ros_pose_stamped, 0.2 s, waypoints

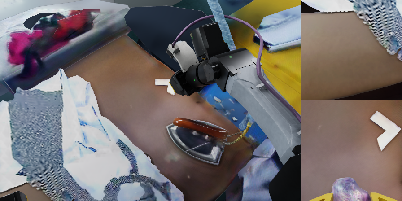R 493 -200 213, 57 18 -80, 30 -95 0, 22. L 272 277 306, 47 -1 -88, 0 -100 1, 93. Camera 76 50 805, 53 -21 -82, -36 -93 0
right_pose: {position: {x: 0.4934, y: -0.1997, z: 0.2134}, orientation: {x: -0.937, y: -0.147, z: -0.313, w: 0.047}}
right_gripper: {position: 0.0216}
left_pose: {position: {x: 0.2719, y: 0.2768, z: 0.3064}, orientation: {x: 0.970, y: 0.001, z: 0.241, w: 0.005}}
left_gripper: {position: 0.0930}

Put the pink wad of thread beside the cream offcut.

right_pose: {position: {x: 0.5582, y: -0.1712, z: 0.2034}, orientation: {x: -0.920, y: -0.149, z: -0.360, w: 0.034}}
right_gripper: {position: 0.0000}
left_pose: {position: {x: 0.2718, y: 0.2767, z: 0.3065}, orientation: {x: 0.970, y: 0.001, z: 0.241, w: 0.006}}
